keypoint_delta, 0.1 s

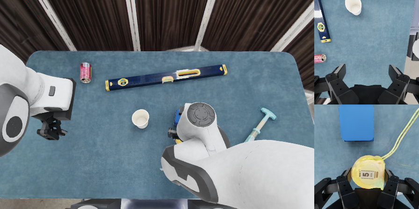R 107 786 149, 0 100 0, 98 0 -21, 62. L -263 538 166, 1 100 2, 0 2 -100, 85. Camera 846, 0 93 36, 100 0 0

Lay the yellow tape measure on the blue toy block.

R500456523517500495483500502
